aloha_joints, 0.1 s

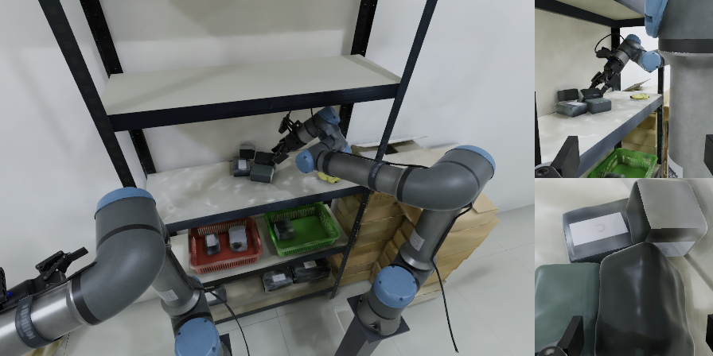R joints -65 -93 -103 -36 116 -30, 574 -62 60, 32 63 -71, 89 -45 -1, 87. L joints 11 -96 -93 -175 76 180, 161 511 149, 41 -91 7, -91 -41 0, 88. Camera -303 205 729, 73 -21 -65, -27 -96 1
[0.187, -1.676, -1.622, -3.057, 1.333, 3.137, 1.00, -1.130, -1.625, -1.792, -0.635, 2.026, -0.519, 0.99]

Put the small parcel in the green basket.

[0.187, -1.676, -1.622, -3.057, 1.333, 3.137, 1.00, -1.136, -1.648, -1.772, -0.632, 2.029, -0.524, 1.00]
